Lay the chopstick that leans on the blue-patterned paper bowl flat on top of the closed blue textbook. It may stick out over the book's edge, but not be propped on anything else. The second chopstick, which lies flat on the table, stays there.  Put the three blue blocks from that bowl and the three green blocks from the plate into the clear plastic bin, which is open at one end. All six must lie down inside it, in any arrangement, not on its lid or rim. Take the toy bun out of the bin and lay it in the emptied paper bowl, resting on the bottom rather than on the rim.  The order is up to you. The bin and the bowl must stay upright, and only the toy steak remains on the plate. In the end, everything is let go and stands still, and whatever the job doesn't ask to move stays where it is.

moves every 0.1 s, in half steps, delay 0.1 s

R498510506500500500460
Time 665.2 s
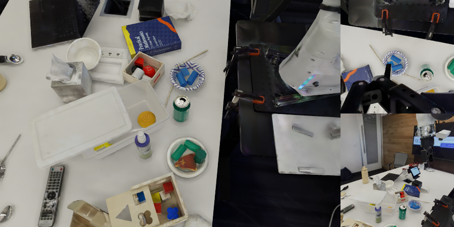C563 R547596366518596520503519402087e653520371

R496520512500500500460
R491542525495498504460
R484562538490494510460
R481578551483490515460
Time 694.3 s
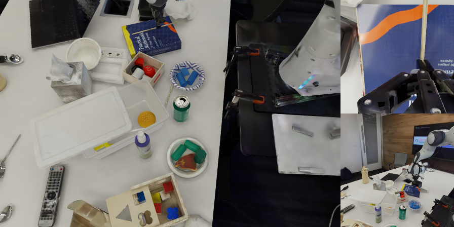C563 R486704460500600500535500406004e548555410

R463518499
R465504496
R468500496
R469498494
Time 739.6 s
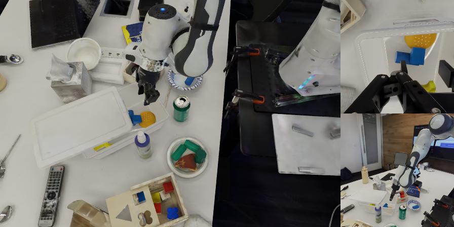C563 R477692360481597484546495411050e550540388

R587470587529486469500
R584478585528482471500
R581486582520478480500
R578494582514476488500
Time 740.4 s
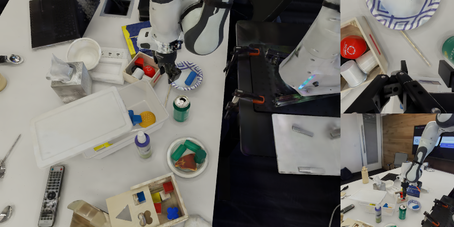C563 R498691382501600498562498422049e558531389

R569526571498464496500
R567534564492464491500
R562542557487462487500
R557548551485464483500
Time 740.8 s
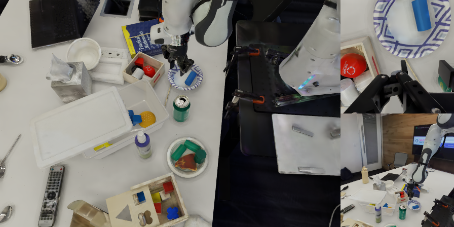C563 R508695393504600497575495434049e560532397

R542542537488472483500
R529540528491476486500
R518536519493480487500
R516534515495480486500
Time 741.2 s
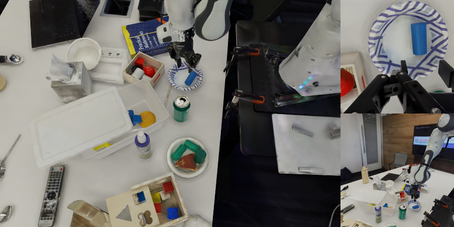C563 R516701399511599492582486445049e560536406

R516532515497484488500
R513528515497486490500
R511520516499490492500
R509518514499492494500
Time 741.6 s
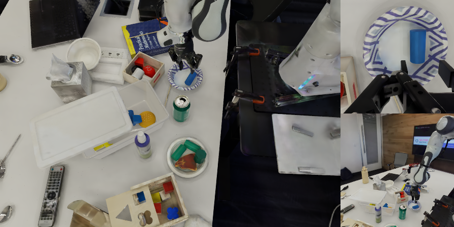C563 R518705400516598490585481451049e559540409

R509518514501494496500
R509520514501496496500
R511520516501496496500
R508516516
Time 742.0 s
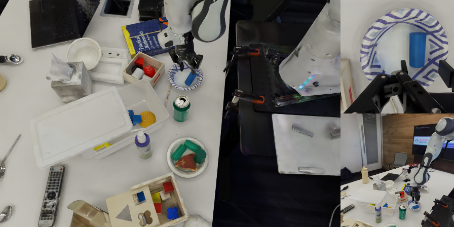C563 R519707400517598489586480453049e558541411

R505512516
R503508515
R503506515
R503504512
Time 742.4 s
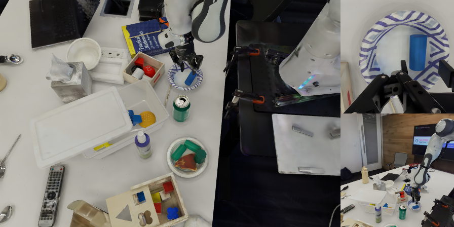C563 R519708401518598489586479454049e558542412

R504502508
hold
hold
hold
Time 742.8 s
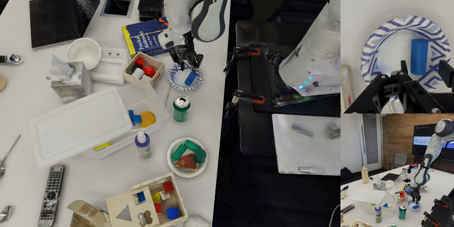C563 R520709403519598490587479455049e558543412

hold
R506516502489504494494
R511530506480508490494
R510536507473508489495
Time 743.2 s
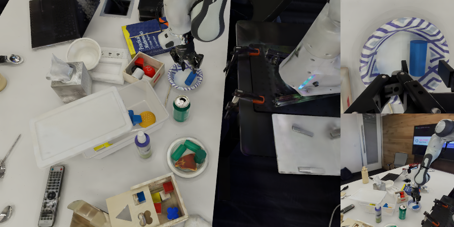C563 R521709403521597489586477455045e558544413

R506540502476508495500
R500540493483504499500
R498534483489502501500
R495526476493500502500
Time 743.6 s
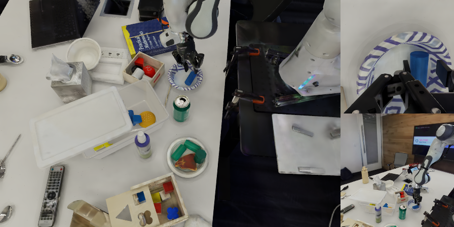C563 R524715406524595481583469454043e559549421

R490514480
R489512484
R490514487
R491514488
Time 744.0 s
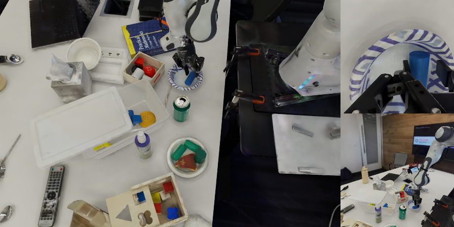C563 R524718403525594479583468455043e558552422

R492516491
R492514494
R491510496
R490506497
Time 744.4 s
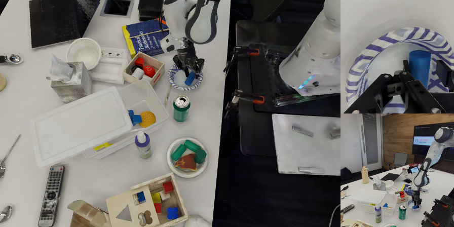C563 R524719402526594478583467455043e557554422

R490504497
R490504497
R494502498
R497502498
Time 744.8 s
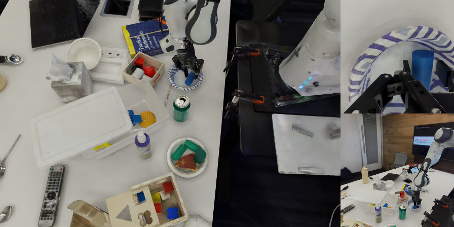C563 R523720403524595479584469455043e557554422

hold
hold
hold
hold
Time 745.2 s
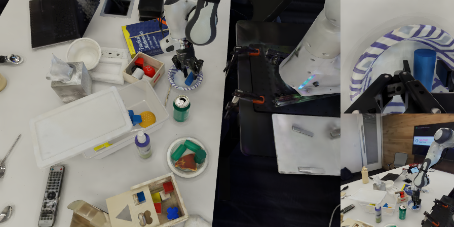C563 R523720402523595478584469455043e556554422

hold
hold
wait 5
R500498500500500500460
R500498500500500500460
